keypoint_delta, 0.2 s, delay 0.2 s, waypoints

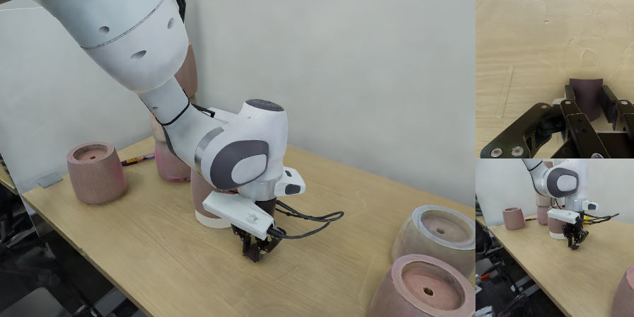R 35 540 481, -4 100 -5, -80 0 60, 31. Camera 556, 0 52 85, 100 0 0

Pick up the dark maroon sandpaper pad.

R499414499476499519526500482
